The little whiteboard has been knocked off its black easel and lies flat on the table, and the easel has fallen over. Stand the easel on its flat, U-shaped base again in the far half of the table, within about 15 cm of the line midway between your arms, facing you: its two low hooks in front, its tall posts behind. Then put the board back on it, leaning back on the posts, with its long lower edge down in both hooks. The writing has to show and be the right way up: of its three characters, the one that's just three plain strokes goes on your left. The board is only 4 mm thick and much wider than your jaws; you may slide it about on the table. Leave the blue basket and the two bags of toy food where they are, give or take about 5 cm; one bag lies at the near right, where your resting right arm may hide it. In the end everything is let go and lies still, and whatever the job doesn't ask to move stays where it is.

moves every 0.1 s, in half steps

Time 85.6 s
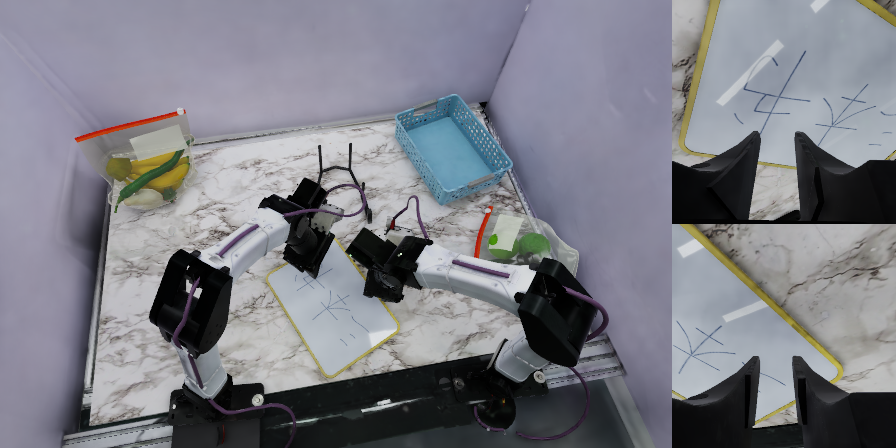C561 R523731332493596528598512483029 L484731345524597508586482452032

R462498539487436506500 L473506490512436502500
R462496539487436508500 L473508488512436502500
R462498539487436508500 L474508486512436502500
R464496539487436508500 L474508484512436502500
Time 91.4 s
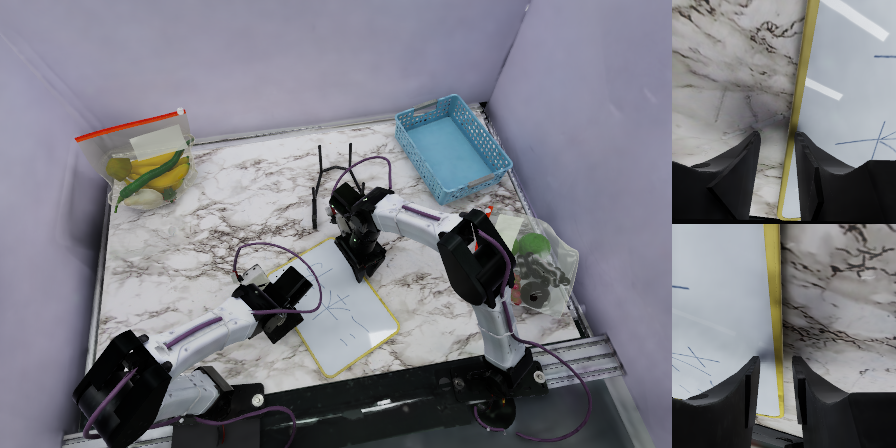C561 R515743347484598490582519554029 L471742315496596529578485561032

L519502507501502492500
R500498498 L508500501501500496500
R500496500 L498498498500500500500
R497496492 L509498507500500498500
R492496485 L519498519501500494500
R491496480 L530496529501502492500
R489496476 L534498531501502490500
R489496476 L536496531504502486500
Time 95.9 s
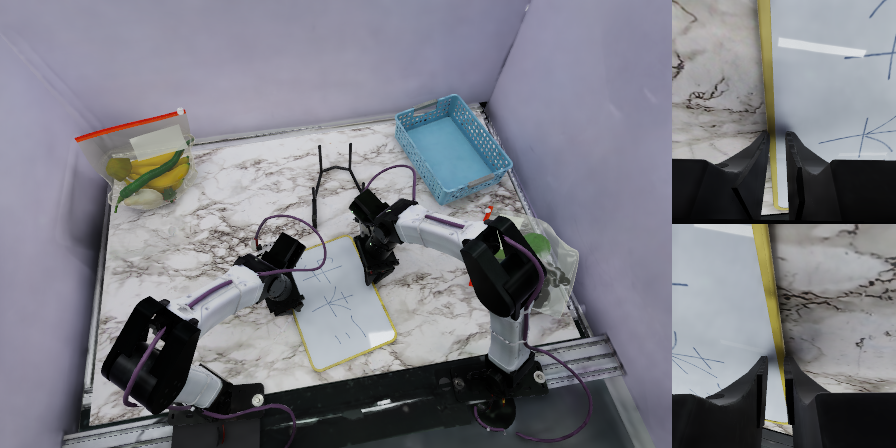C561 R521743343477597499594523526016 L474742327510598520593484533016

R477480460495556521500 L592474606531566470500
R475478466495556523500 L594476601529566470500
R468476473497556524500 L599478595525566469507
R462474480500554526500 L602482590521568467500
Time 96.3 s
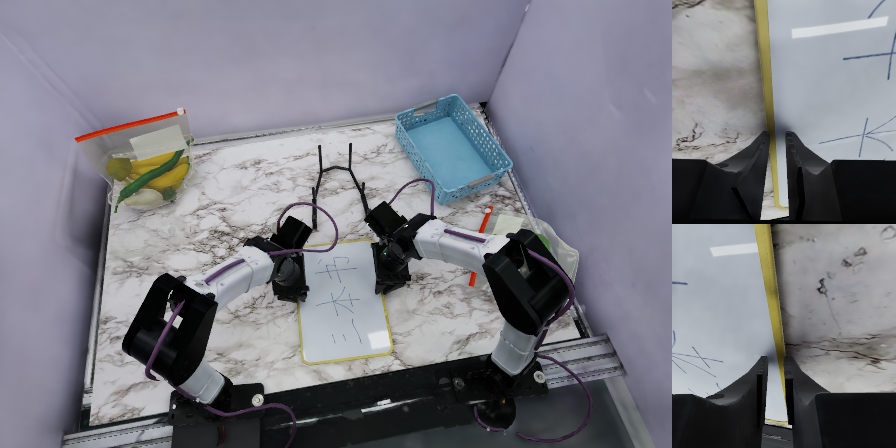C561 R527743337478597503597522504015 L477742333515598516598484509016

R450472495502540527500 L592482578521552467500
R500500500500500500500 L500500500500500500500
R500500500500500500500 L500500500500500500500
R491500505500490500500 L495500491505488497500
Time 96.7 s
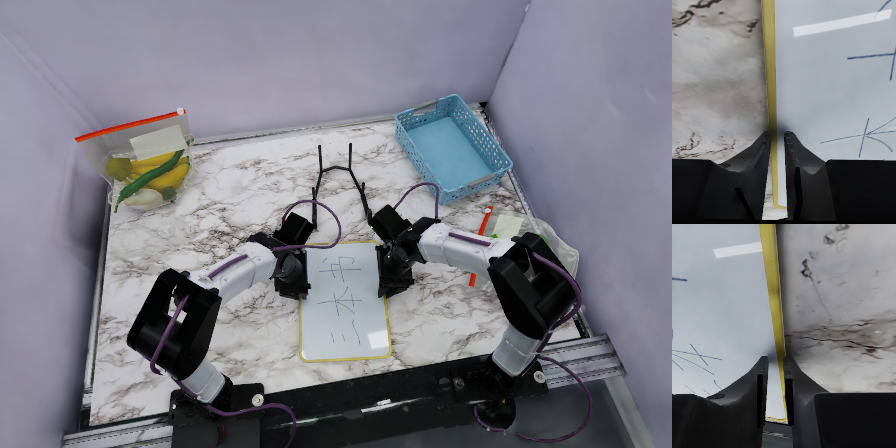C561 R528743336478597503597522501015 L478742334515598515599484506014

R489498504500494500500 L501500496503494496500
R491498507
R491498507
R491498507
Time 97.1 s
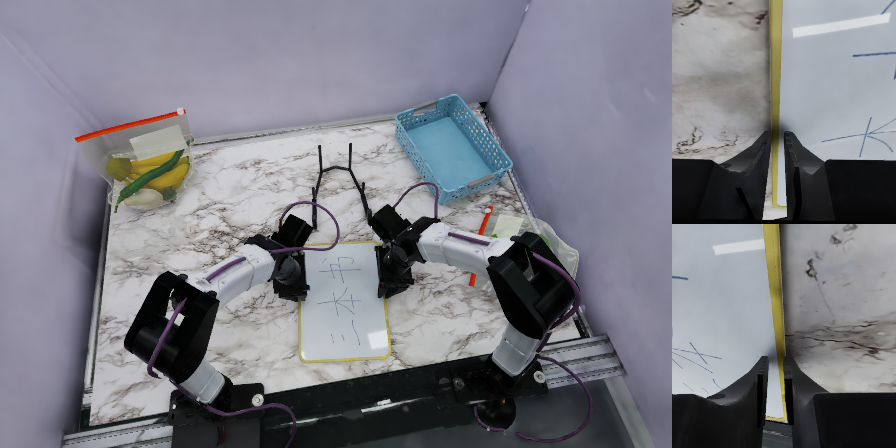C561 R527743336477597502597523502015 L477742333515598516598484507014

R483502506501494494508 L508502499509492495514
R477504507499490492508 L514504498517486492508
R475506508501492492514 L519506495513488492513
R477510507503494494509 L521510495505492493505
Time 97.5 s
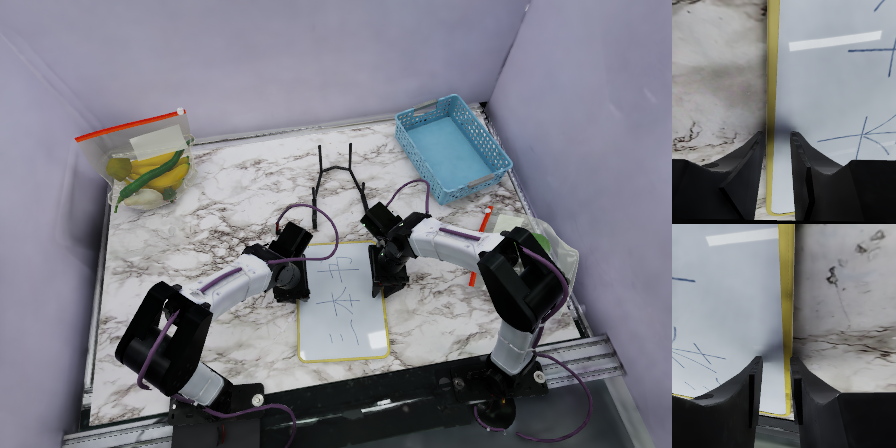C561 R525743336479598498598521505027 L478742333515596523598483511027

R481510505506496499506 L523512497499496492505
R485512508506498501500 L521514497497498492500
R472508510507498507500 L532508501498500488500
R460504514508498513500 L544502504501502482500
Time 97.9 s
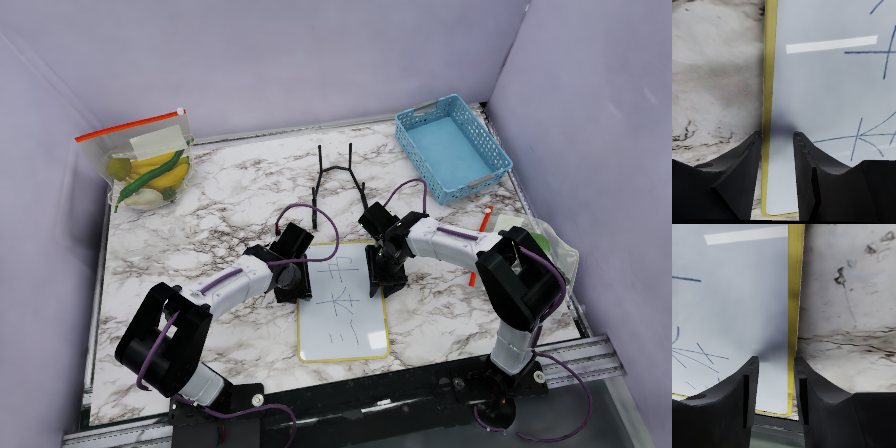C561 R524743336480598498598520505031 L478742333515596524598482513030

R445496518509498520500 L557494510504504474500
R430488522512498526500 L568486516505506468500
R426480524512498528500 L575476525509506465500
R422470525513498532500 L580466532512506461500
R420460525513498532500 L580458532514506462500
R420452525513498532500 L582448534514506462500
R420450523513504534500 L582448534514512462500
R420448523513508534500 L582448536512516461500
R424448521515520535500 L585450541511528463500
R426446520515530535500 L588452545509538463500
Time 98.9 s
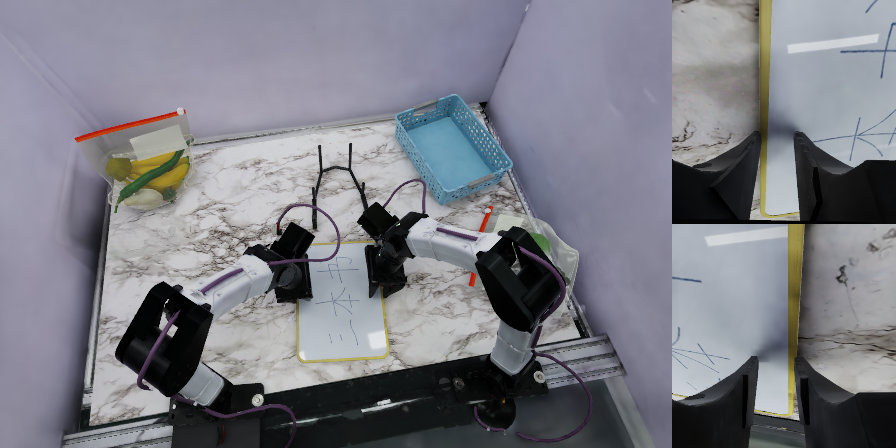C561 R524742336480598499598520503032 L478742333514596523598483510031

R435444519517544537500 L599454553507550463500
R441442518519552539500 L607456558505558462500
R440440524519560539500 L612458563504564460500
R437438533520564541500 L612460561502566460500
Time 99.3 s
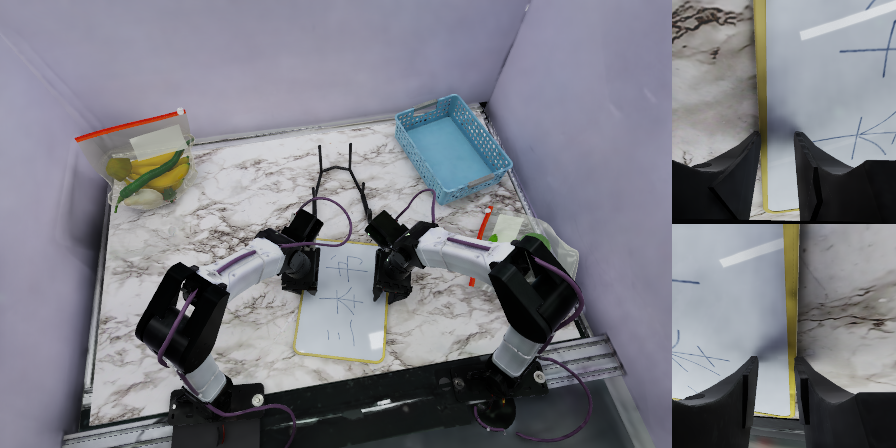C561 R528742332483598503597518483032 L482742338517597516598485489031

R426436538522564542500 L608462550500568460500
R417432542526564544500 L602464537496568461500
R407432539528560544500 L596466522494568461500
R399430542530558547500 L592468509489568462500
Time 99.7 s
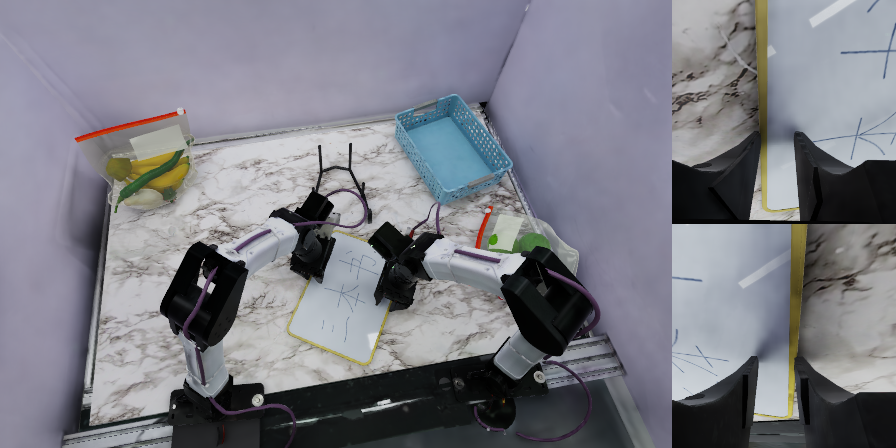C561 R529742328487599508591515461032 L487742346520597510592485464031

R395430543532556547500 L587468499485566461500
R394430547532556545500 L588470491481566463500
R392432549534554545500 L587470484479566463500
R394432551534554545500 L588472476477566464500
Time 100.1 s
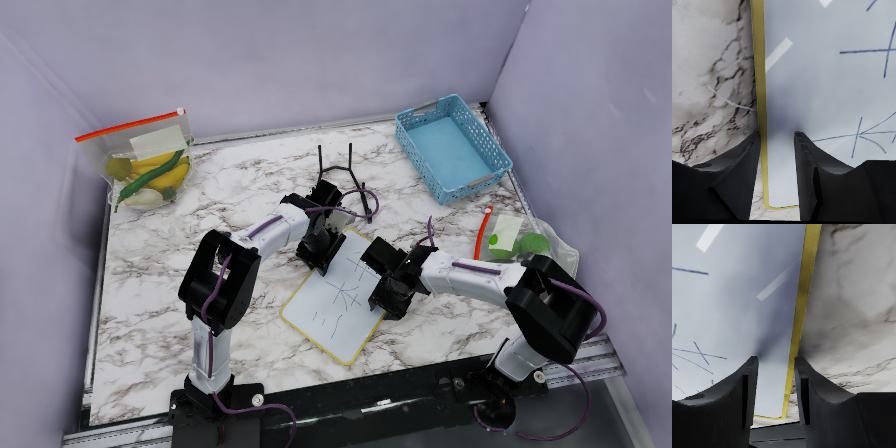C561 R525742324489599512582515445032 L490742352521598504579485441031

R395434557532552543500 L589472473473564464500
R397436568534550541500 L589472471471564465500
R402438579535548537500 L587472468468564469500
R403440585536546533500 L582472463468564471500
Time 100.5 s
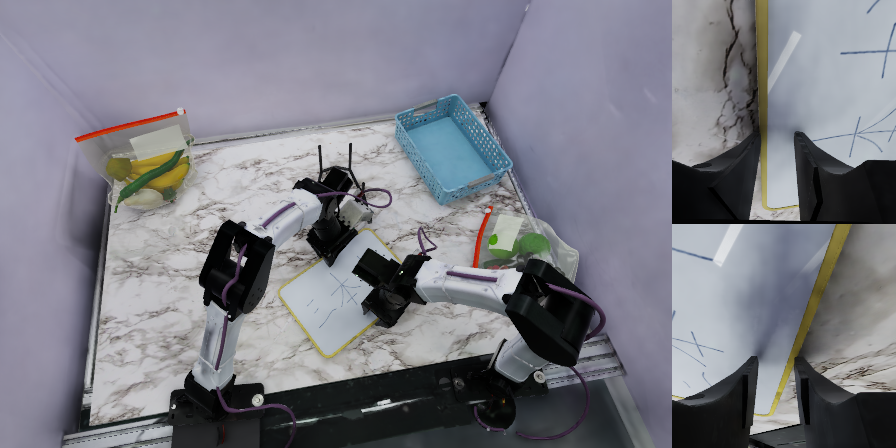C561 R521742321490599514573517434032 L495742358523597496561482423031

R403442595536542531500 L573474460465560475500
R407444600534538529500 L563474453463554476500
R419446601534534527500 L557476442461544478500
R427450597537530526500 L549478430460536480500
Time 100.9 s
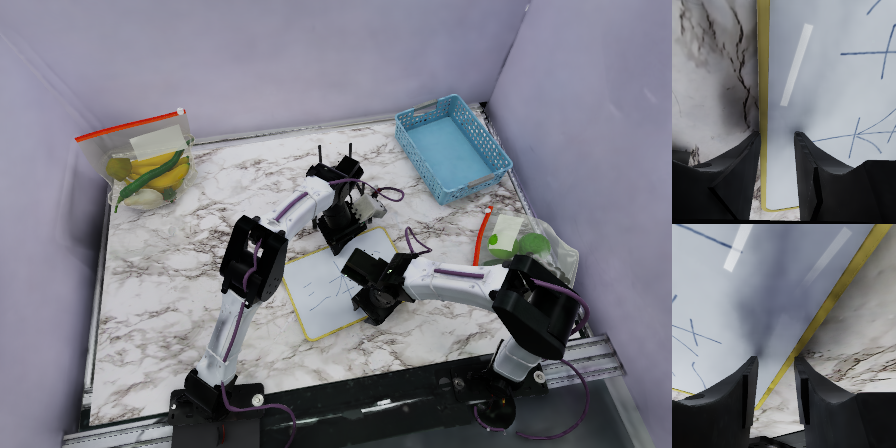C561 R516742323491598515567517428032 L499742366523597491543482411031

R439458584533524521500 L541484425462524482500
R449466573531520521500 L539488427466516483500
R462478551522514513500 L535490451476512482500
R476488529515510508500 L534492475488510484500
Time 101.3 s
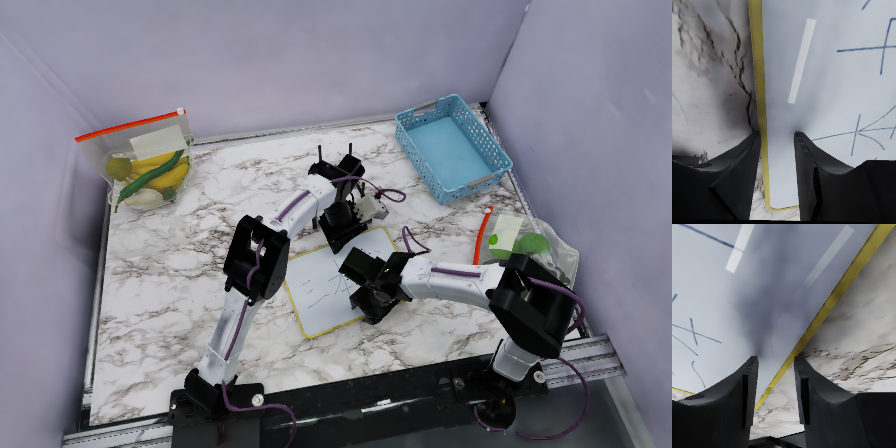C561 R515742323491598515565517426032 L499742366522597490537482409031

R484494510507506505500 L531492496494508483500
R495498491502504500500 L526492518502508484500
R497498493 L528492516500506484500
R500496486 L523490524500506484500
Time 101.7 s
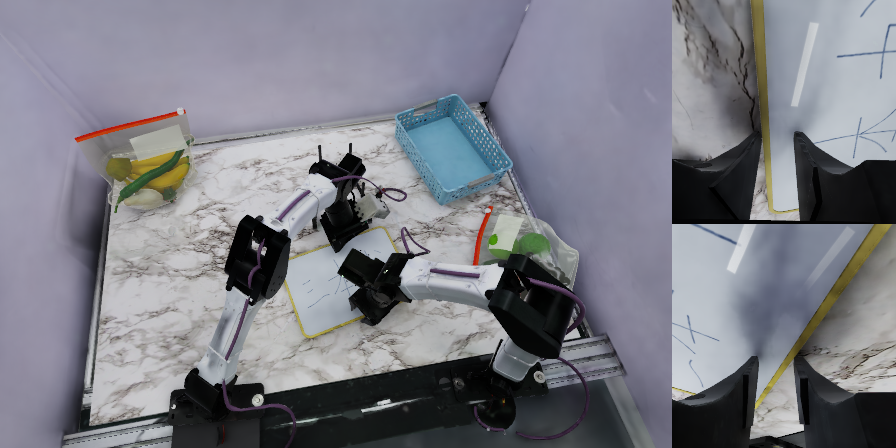C561 R514742323491598515566517426031 L501742367524597490536482408030

R505494479504506501500 L516488529500506486500
R507482479504506501500 L513476524498506488500
R510466485504506501500 L508462513496506489500
R509446495504506501500 L504444503494504489500
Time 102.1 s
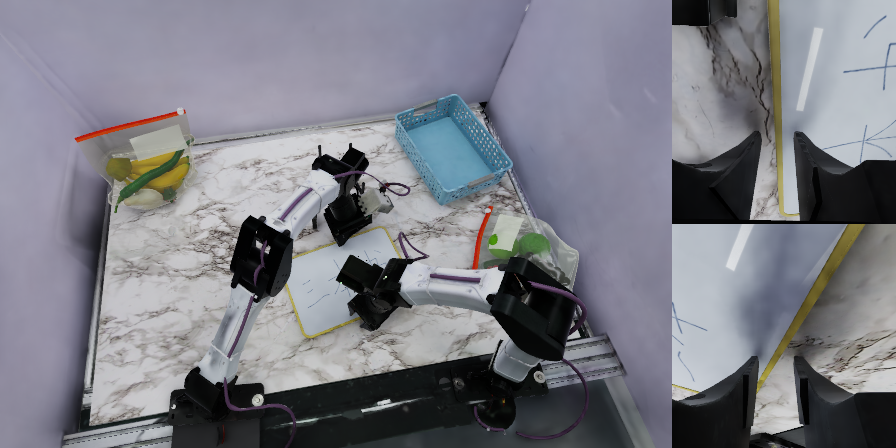C561 R514742320491598514566517427031 L503739371525596492534484407030

R508430503504508501500 L501432494493502491500
R503436507506506501500 L499448492493502491500
R501448508506506503500 L497468490491502493500
R505468505506506501500 L498488488491502493500
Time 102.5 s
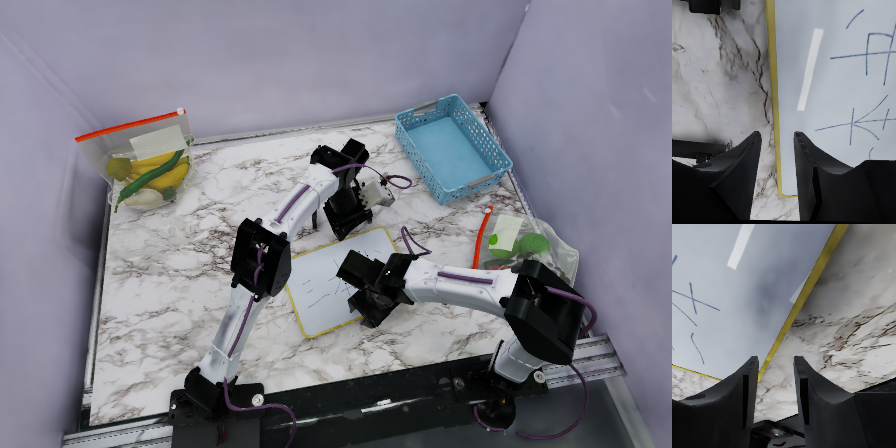C561 R514736320490598515566517427031 L503733371525596492534484407030

R508476503504506501500 L499490492491502491500
R503474505506506501500 L502490498496502489500
R503474507506506503500 L502490498496502489500
R501476508506506503500 L502490500495502491500
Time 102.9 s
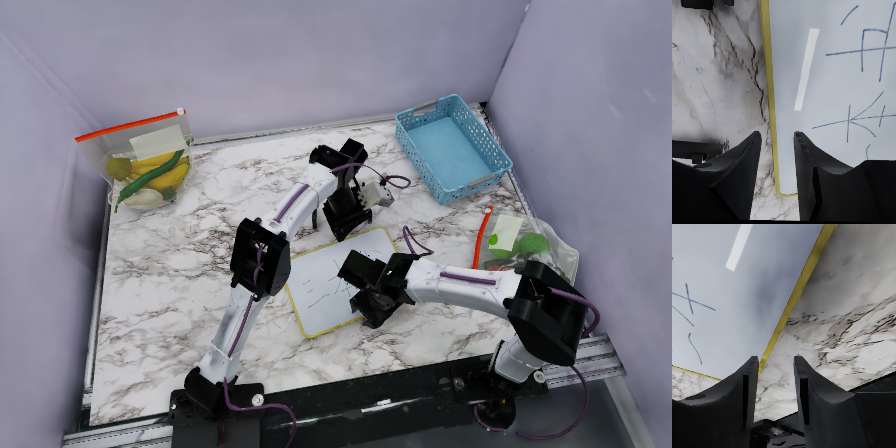C561 R515735319491599514565517426031 L503733370527596490533481407030

R499482508506504503500 L502492500497500493500
R499492508 L504492501
R501500504 L504498499
hold
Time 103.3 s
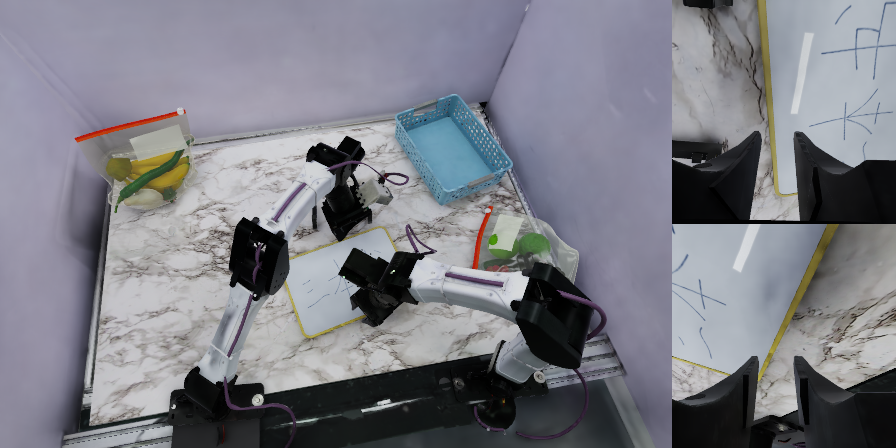C561 R515733320490598517563519425031 L503732370529595489532479408030

hold
hold
hold
R510500518502484498512 L487500494500484502510
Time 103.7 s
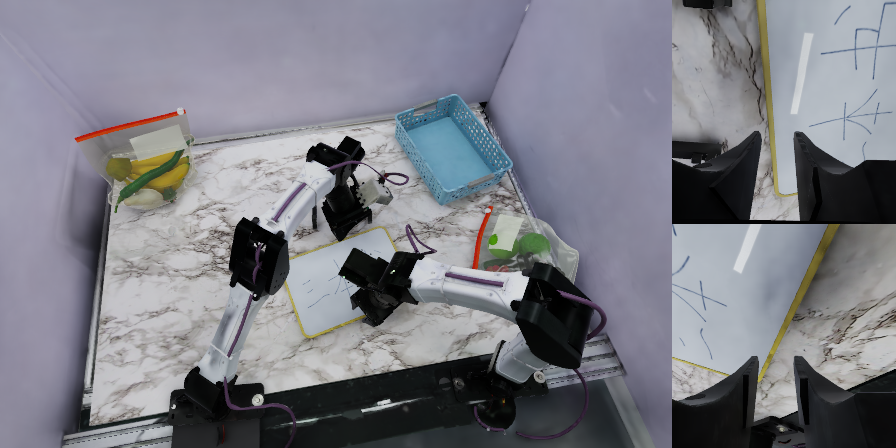C561 R515733320490598517564519425033 L503732370529595489532479408031

R521498535502468498512 L474498486500468502510
R531496549504454499521 L462494480500452502518
R536494560504444499513 L462472495508442499511
R533492553504438501521 L466458511517438496517
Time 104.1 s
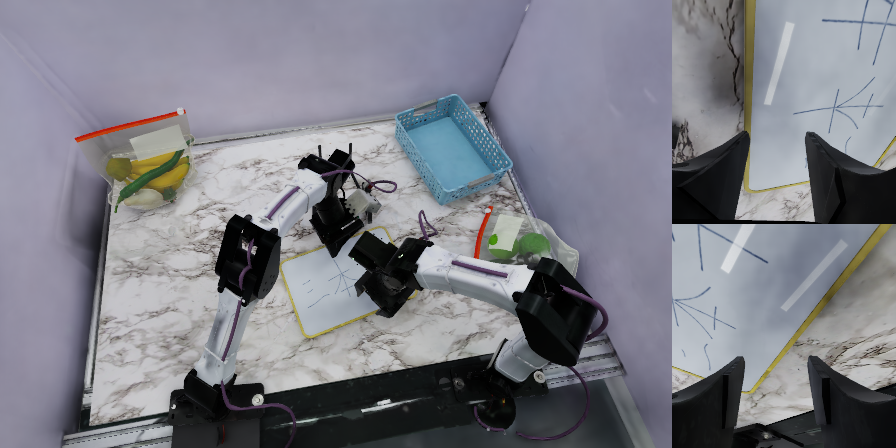C561 R521733328491598517574518436056 L496735362528595486549473417051

R527490550504432503513 L467462515516436498510
R523494550504430503521 L464474511514436500518
R522496554502430502513 L462482509512434502511
R516500555502430502515 L461484502510434503518
